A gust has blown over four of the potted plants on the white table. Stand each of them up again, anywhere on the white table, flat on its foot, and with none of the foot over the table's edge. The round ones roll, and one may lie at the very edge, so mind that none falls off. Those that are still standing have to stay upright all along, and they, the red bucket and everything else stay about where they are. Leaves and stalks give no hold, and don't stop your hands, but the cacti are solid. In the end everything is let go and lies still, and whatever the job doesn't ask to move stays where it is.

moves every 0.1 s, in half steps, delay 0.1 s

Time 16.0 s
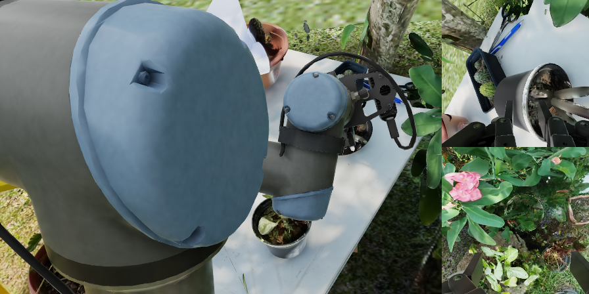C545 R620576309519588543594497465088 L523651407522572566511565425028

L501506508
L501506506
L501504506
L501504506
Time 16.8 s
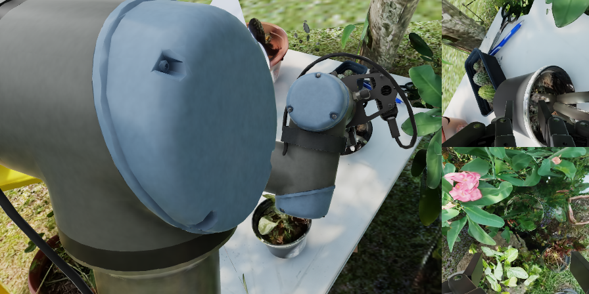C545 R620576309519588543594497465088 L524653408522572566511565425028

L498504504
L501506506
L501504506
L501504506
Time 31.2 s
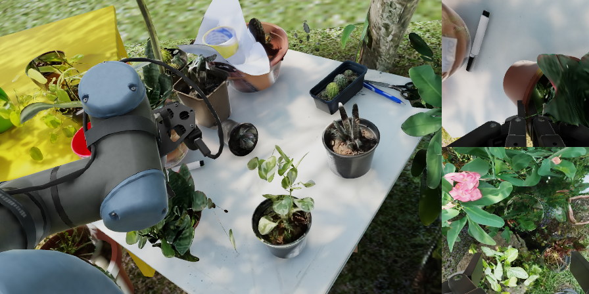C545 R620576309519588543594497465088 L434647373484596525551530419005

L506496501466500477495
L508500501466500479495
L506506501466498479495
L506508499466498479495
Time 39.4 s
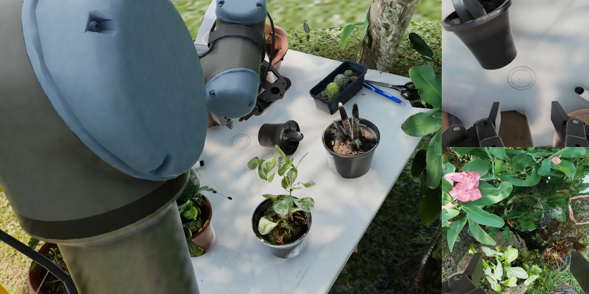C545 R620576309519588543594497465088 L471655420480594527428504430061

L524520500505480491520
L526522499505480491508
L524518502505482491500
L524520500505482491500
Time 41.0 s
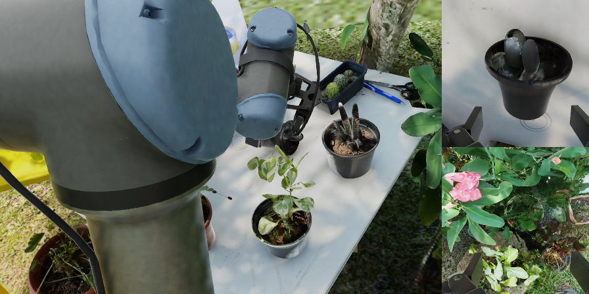C545 R620576309519588543594497465088 L484667419483594528452517414087

L506510497
L506510499
L504508500
L504508500
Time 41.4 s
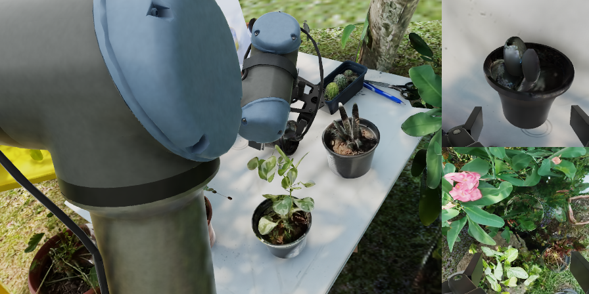C545 R620576309519588543594497465088 L485669419483594528452517414087

L504504500
L504506500
L504506500
L504506500
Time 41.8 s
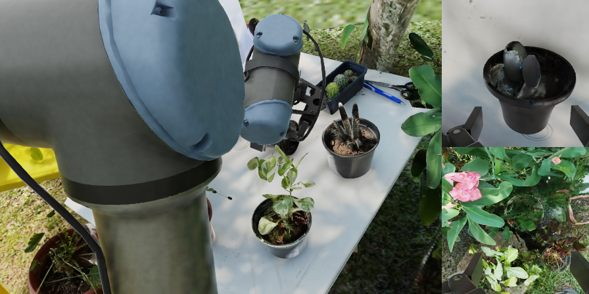C545 R620576309519588543594497465088 L485670419483594528452517414087

L504504500
L504504500
L502504500
L502504500
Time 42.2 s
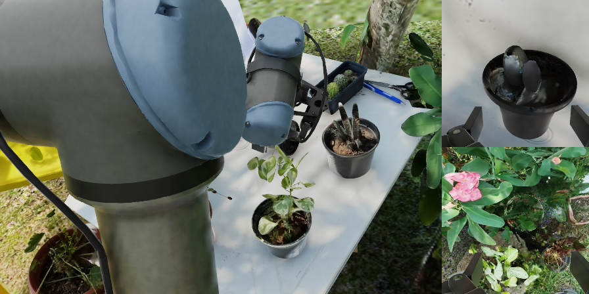C545 R620576309519588543594497465088 L486671419483594528452517414087

L504504500
L504506498
L504506500
L502504500
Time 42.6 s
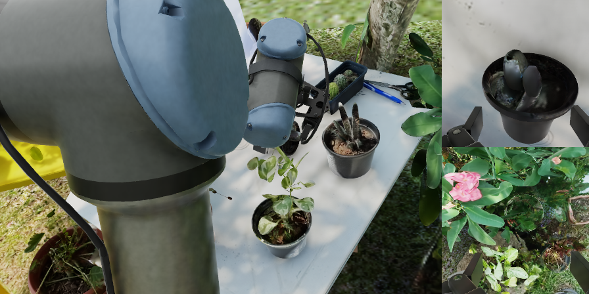C545 R620576309519588543594497465088 L486672419483594528452517414087

hold
hold
hold
hold
L500500500500500500460
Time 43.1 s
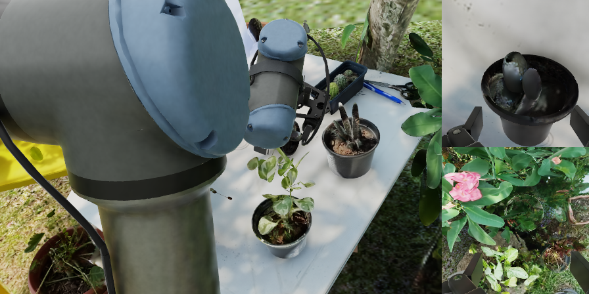C545 R620576309519588543594497465088 L487672418483594528452517414087

L500498500500500500460
L500498500500500500460
L500498500500500500460
L500498500500500500460
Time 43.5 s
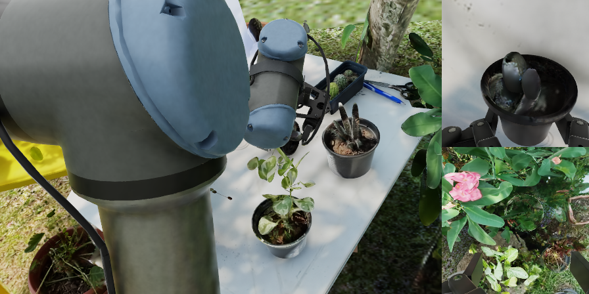C545 R620576309519588543594497465088 L487672418483594528452517414059

L500498500500500500460
L500490500500500500460
L500484500
L505484489497498488490
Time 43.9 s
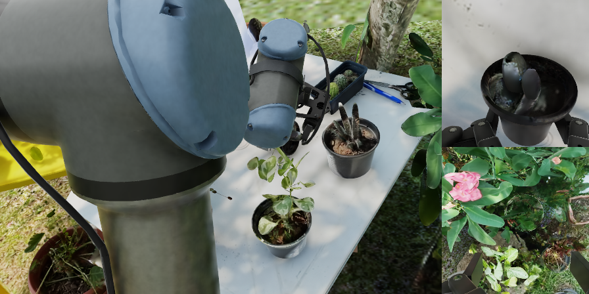C545 R620576309519588543594497465088 L487672418483595528452517414058

L510492479492494477490
L508498477491494475490
L508498477491492475490
L509496473491492471490
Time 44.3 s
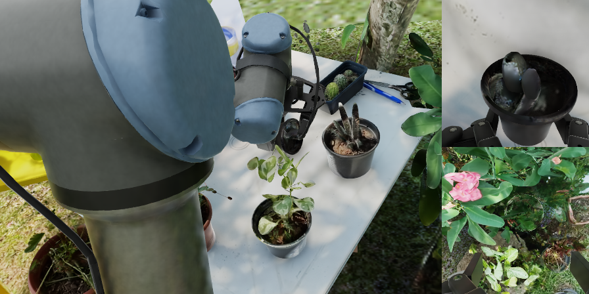C545 R620576309519588543594497465088 L488670415494597524457519412058

L508494477491492475490
L508494477491494473490
L510496475489492471490
L506496479491494475490
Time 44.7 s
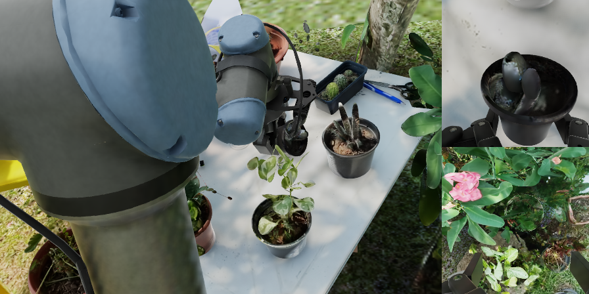C545 R620576309519588543594497465088 L490669411509598518464520409058

L508498479491492475490
L508498477491492471490
L511496471486488461490
L511496473486490461490
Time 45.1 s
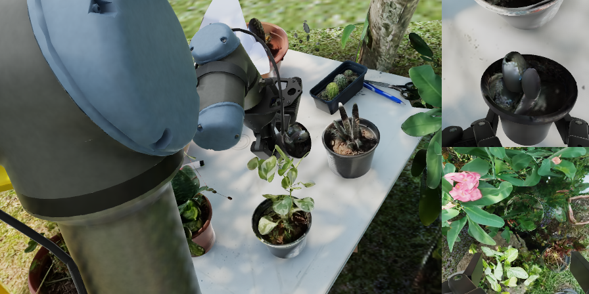C545 R620576309519588543594497465088 L492669407526596513472520406058

L512498475486490461490
L510500475488490463490
L504500483491494475490
L505502485492494477490
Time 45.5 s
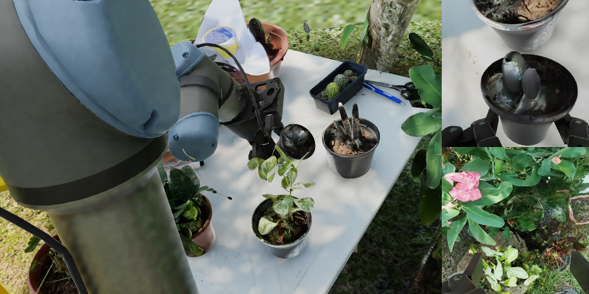C545 R620576309519588543594497465088 L494669402547588508483518403058

L505502485491494475490
L505504485491492475490
L505504485491494475490
L505504487491494475490
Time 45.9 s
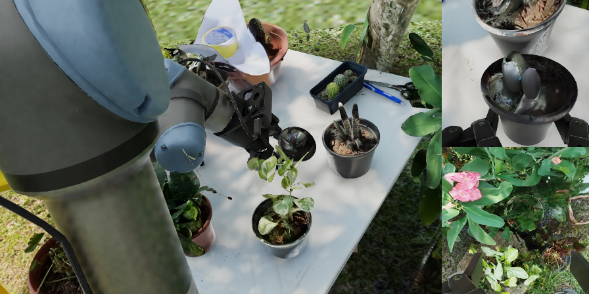C545 R620576309519588543594497465088 L495669400560580506489515402058

L505504487491494475490
L505504489492492477490
L505504489492492477490
L503506490491492475490
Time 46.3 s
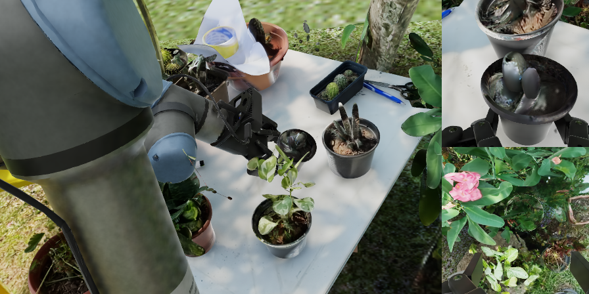C545 R620576309519588543594497465088 L496669398571571504495511401058

L501504494494496482490
L501504494494496482490
L501504494494496482490
L501504494492494479490
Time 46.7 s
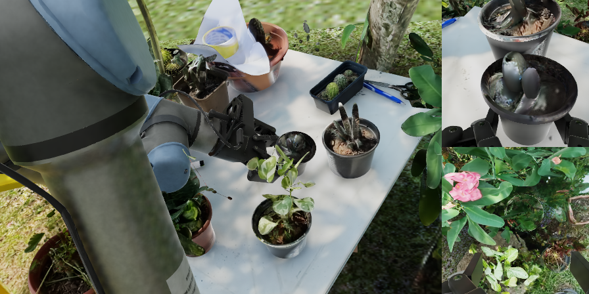C545 R620576309519588543594497465088 L497670396579562504499508400058

L501504494492496483490
L502504496492496483490
L500504496494496482490
L500504496494494480490
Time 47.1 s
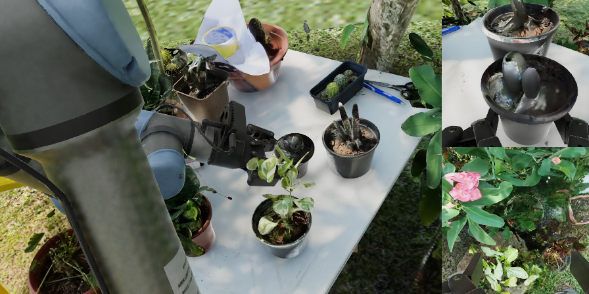C545 R620576309519588543594497465088 L497670396585552504502503400058

L500504496494494480490
L500506498495496486490
L500506500497498494490
L500506500
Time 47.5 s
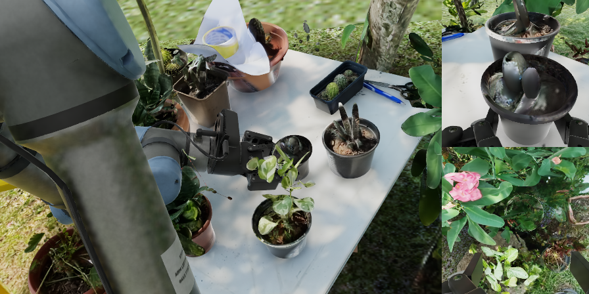C545 R620576309519588543594497465088 L497671395590544505505500400058

L500506502
L500508498
L500508498
L500506498
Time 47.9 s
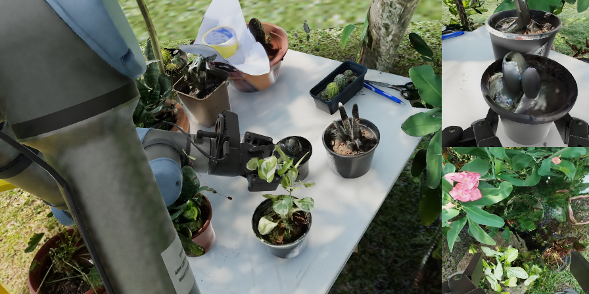C545 R620576309519588543594497465088 L497672395590544505506500400058

L500506500
hold
hold
hold
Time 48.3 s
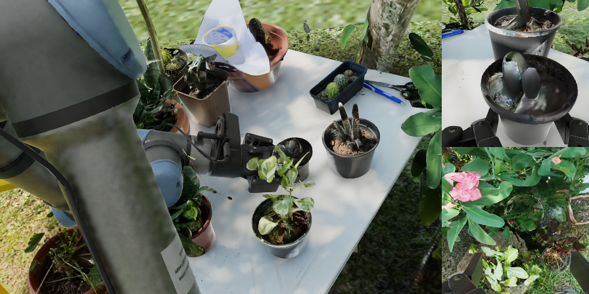C545 R620576309519588543594497465088 L497673395590544505506500400058

hold
L500502500500500500529
L500502500500500500529
L500502500500500500529
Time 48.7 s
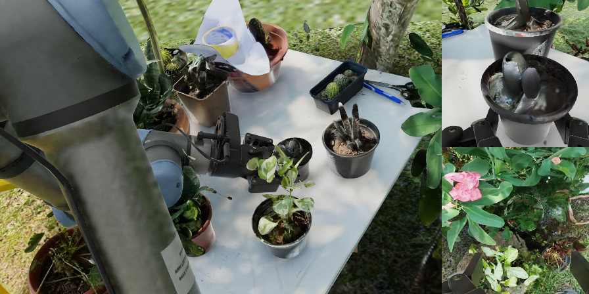C545 R620576309519588543594497465088 L497673395590544505506500400062

L500502500500500500522
L490494499500500500509
L480488498
L470480499
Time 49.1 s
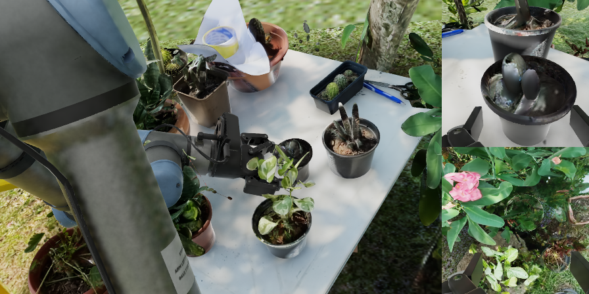C545 R620576309519588543594497465088 L497673395590544505505499400087

L470480499
L476482500
L476482500
L474482501
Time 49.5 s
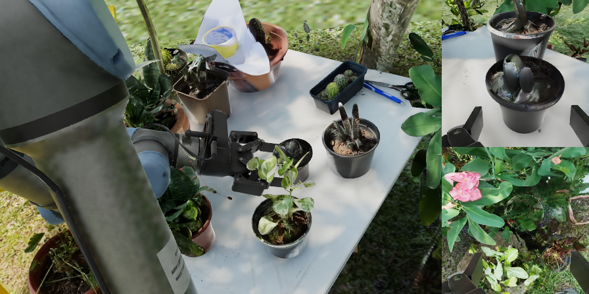C545 R620576309519588543594497465088 L492669394590544505505499400087

L470480501
L470480501
L474482501
L484488502
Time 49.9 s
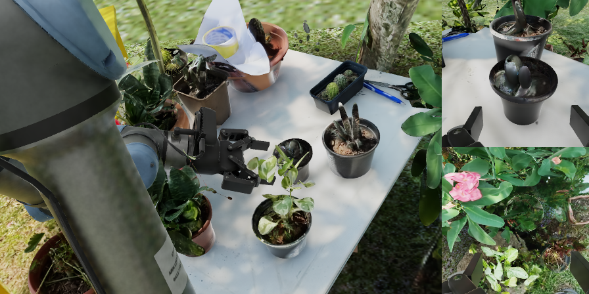C545 R620576309519588543594497465088 L487666394590544505505499400087

L494496503
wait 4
L496494502
L488480505
L475456511
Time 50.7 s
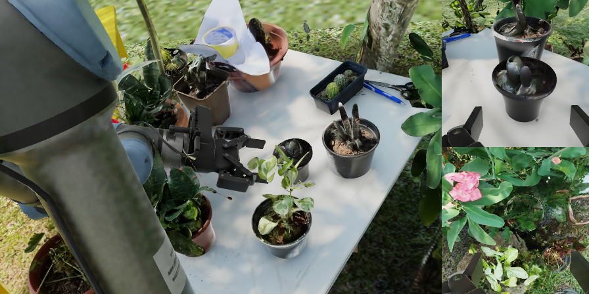C545 R620576309519588543594497465088 L486665395590544505506499400087

L463432514
L457412512
L455400508
L454390503
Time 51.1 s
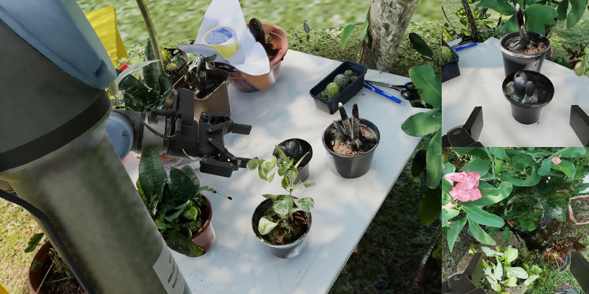C545 R620576309519588543594497465088 L480653397590544505505499400087

L457388494
L463392488
L470404483
L478424484
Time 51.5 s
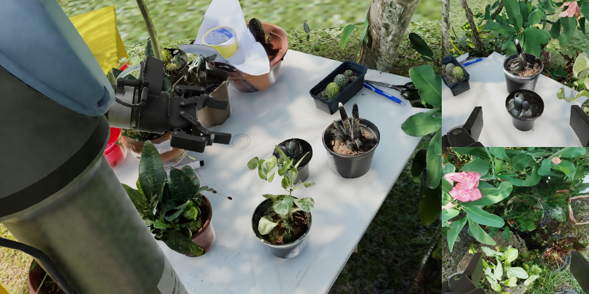C545 R620576309519588543594497465088 L473634395590544505505499400087

L487450487
L493476495
L498492498
hold
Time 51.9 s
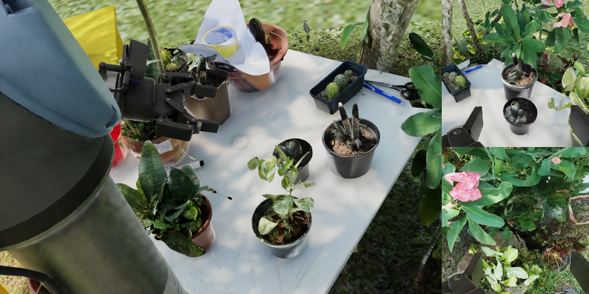C545 R620576309519588543594497465088 L470625394590544505505499400087

hold
hold
hold
hold
